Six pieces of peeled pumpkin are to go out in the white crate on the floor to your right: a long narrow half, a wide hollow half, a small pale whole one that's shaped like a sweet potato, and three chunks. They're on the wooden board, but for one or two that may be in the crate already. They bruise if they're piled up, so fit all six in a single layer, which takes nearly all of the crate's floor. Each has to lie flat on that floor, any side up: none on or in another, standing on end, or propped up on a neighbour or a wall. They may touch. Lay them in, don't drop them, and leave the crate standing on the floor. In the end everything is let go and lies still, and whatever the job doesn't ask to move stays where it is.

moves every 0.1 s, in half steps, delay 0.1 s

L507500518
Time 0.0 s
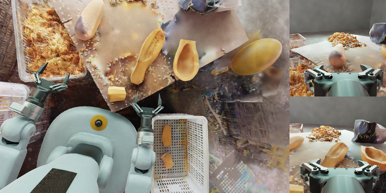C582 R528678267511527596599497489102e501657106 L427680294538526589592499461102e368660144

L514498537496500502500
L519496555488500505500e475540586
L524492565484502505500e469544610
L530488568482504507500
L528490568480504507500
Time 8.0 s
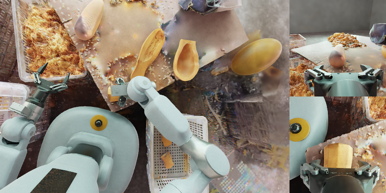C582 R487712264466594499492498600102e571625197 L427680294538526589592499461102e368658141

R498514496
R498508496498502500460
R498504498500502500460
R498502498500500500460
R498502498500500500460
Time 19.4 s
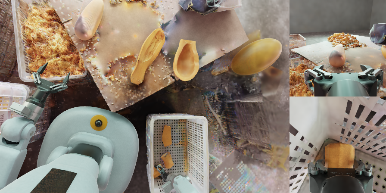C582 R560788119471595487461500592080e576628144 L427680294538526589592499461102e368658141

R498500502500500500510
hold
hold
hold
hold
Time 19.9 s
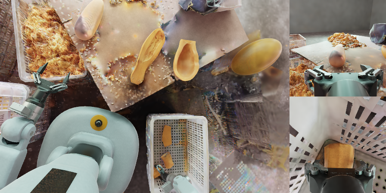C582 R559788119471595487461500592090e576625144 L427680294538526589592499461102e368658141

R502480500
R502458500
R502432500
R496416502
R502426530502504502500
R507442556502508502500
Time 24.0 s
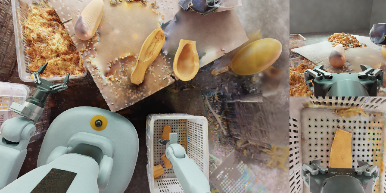C582 R576772185511599501599489497101e580617145 L427680294538526589592499461102e368658141

R507512512500504500500
R505510510
R504504506
hold
hold
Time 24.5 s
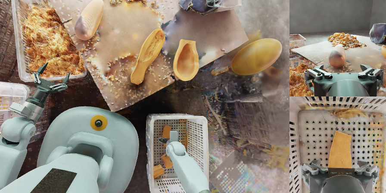C582 R577774187511599501599489496101e579620146 L427680294538526589592499461102e368658141

hold
R506516504
R510532505
R510538503
R510536501
R508532500
R506526500
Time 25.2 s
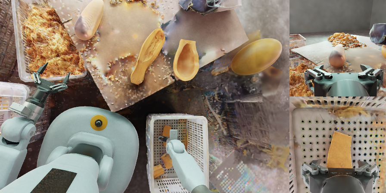C582 R579782187511599501599489495101e577625148 L427680294538526589592499461102e368658141

R504520500
R504516500
R502516500
R502516500
R502516500
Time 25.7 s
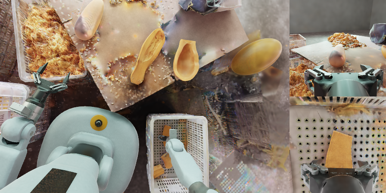C582 R579786187511599500599489495101e576629149 L427680294538526589592499461102e368658141

R502512500
R502506500500500500460
R500502500500500500460e503498510
R500500500500500500460
R500500500500500500460
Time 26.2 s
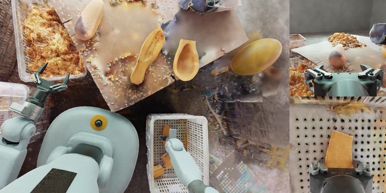C582 R580787187511599500599489495071e576630150 L427680294538526589592499461102e368658141

R500500500500500500460
R500500500500500500460
R500500500500500500460
hold
hold
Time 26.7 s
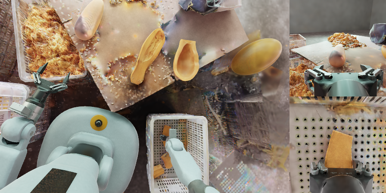C582 R580787187511599500599489495071e576629150 L427680294538526589592499461102e368658141

hold
hold
R500486500
R500470500
R502444502
R502428504
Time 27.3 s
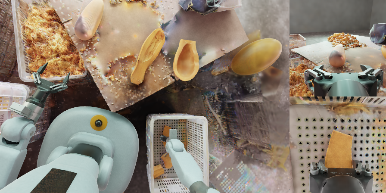C582 R579782186511599500599489495071e578624149 L427680294538526589592499461102e368658141

R505408512502498500490
R507396516502496500490
R513414519502480500490
R513440521500466500490
R513460515498464500490
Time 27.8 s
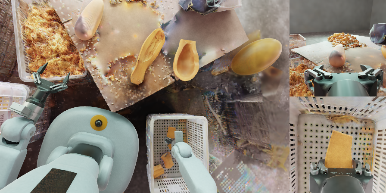C582 R582762189511599502599489508071e582609144 L427680294538526589592499461102e368658141

R515466515500466500490
R519472517500464500490
R521474519500464500490
R526480525500464498490
R532482526500464498490
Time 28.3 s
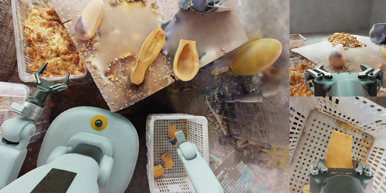C582 R586756193510599505590489541071e583603144 L427680294538526589592499461102e368658141

R532490526500466498490
R536492526500466498490
R534496524500466498490
R534498526500464498490
R534500526500464498490
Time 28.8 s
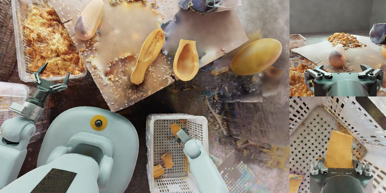C582 R593754199508599507571489569071e583603145 L427680294538526589592499461102e368658141

R534502528500466498490
R534502526500468498490
R531500522500470498490
R525500517500478498490
R521500515500488500490
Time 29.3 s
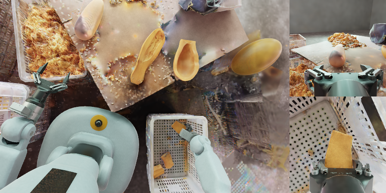C582 R600755205507599509549489586071e583606147 L427680294538526589592499461102e368658141

R515502513500492500490
R519502511500494498490
R517502511500494498490
R515502511500494498490
R515502511500494500490
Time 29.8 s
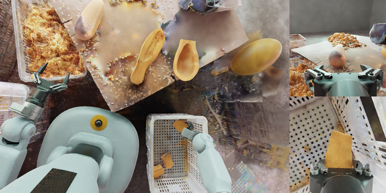C582 R602756207506599509543489590071e583608149 L427680294538526589592499461102e368658141

R510500507
R510498503
R506498502
R504498502
hold
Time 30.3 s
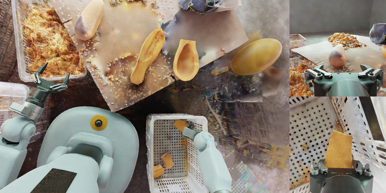C582 R604756208505599509542490590071e583609150 L427680294538526589592499461102e368658141

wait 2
R502518502
R502538502
R500558500
R500566494
R502570494
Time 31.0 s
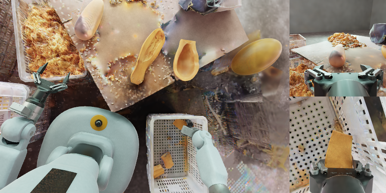C582 R604765210505599510542489590071e582615154 L427680294538526589592499461102e368658141

R502566492
R502542492
R502536492
R504538494
R500540492
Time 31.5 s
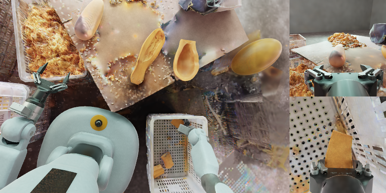C582 R604777210505599510542489590071e579624159 L427680294538526589592499461102e368658141

R500524492
R502518494
R502520496
R500520494
R500518494e490518497
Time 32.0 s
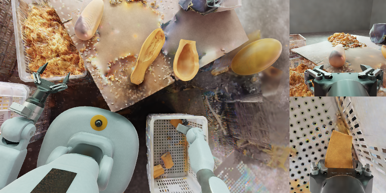C582 R604782210505599509542489590071e577629161 L427680294538526589592499461102e368658141

R500514494e492514494
R498514494
R498516494
R500516496
R500510496
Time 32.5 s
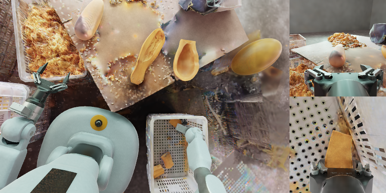C582 R604785209505599509542489590071e575633162 L427680294538526589592499461102e368658141

R500504496
R500502496
R500502496
R500502496
R500502496
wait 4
R500500500500500500515
R500500500500500500515
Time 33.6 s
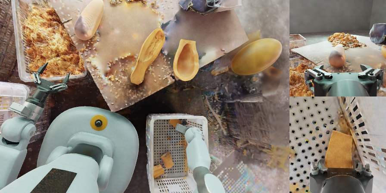C582 R604786209506599509542489590071e575633162 L427680294538526589592499461102e368658141

R500500500500500500512
R500500500500500500505
hold
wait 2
R500480498
R498462496
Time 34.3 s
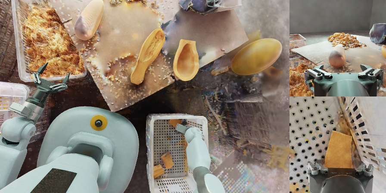C582 R604785209506599509542489590083e576631160 L427680294538526589592499461102e368658141

R498436496
R492418500
R487418487
R478426469502502500500
R471452450498508500500
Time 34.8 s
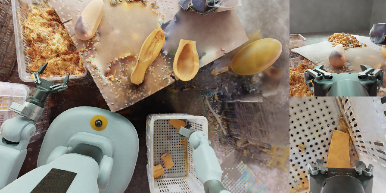C582 R604767204507599509543489590083e581617152 L427680294538526589592499461102e368658141

R468472440494514502500
R468484436492520502500
R472488434492522500500
R472494434492522500500
R470496432490522501500
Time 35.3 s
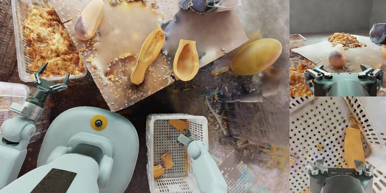C582 R598762189508600503559493581083e583607145 L427680294538526589592499461102e368658141

R472496430490524501500
R472498432490524503500
R472500430490522503507
R474500431490522503507
R474500429490524503508
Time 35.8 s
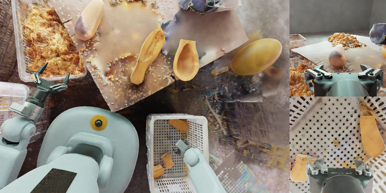C582 R592761172506600493575500566089e583603142 L427680294538526589592499461102e368658141

R476502431492524502505
R474504429490522503506
R474504427490522505505
R474506431492522504507
R478506431492522504505
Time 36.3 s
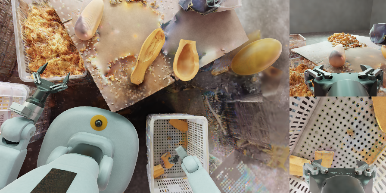C582 R586762156501599485588506548097e583601141 L427680294538526589592499461102e368658141

R485506455494514502500
R492508462494510500500
R488510465496510502500
R486510461496510502500
R490508469496508502500
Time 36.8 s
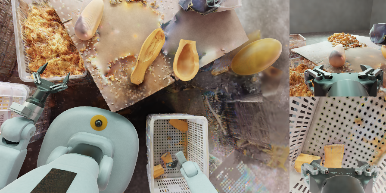C582 R583764146497598482592510537100e582602140 L427680294538526589592499461102e368658141

R493510478
R493512486
R493514486e495514490
R493514488498502500500e495514490
R493512484
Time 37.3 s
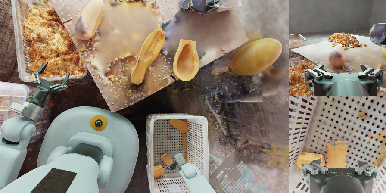C582 R581767143496598481593510535100e582604140 L427680294538526589592499461102e368658141

R495512486
R498508492
R498504496
R498502498
hold
